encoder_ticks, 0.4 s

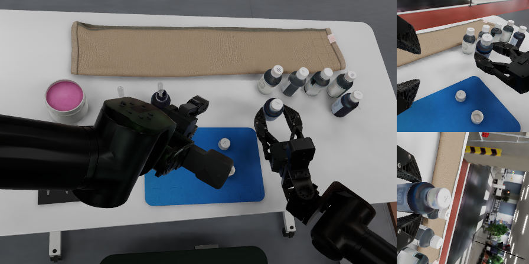R joints -5 -27 44 -89 -18 -2 -38, 512 -153 93, 97 1 -23, 6 -97 23, 48. L joints -99 47 -133 -125 14 33 4, 454 56 168, 51 -50 -70, -63 34 -70, 41. Camera 147 209 855, 36 -20 -91, -8 -98 18
1995,1745,2545,1041,1844,2024,1613,48,927,2577,537,628,2211,2419,2094,41

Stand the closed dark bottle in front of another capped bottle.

2001,1818,2387,1084,1725,2055,1576,30,1107,2693,655,698,2362,2264,2279,37
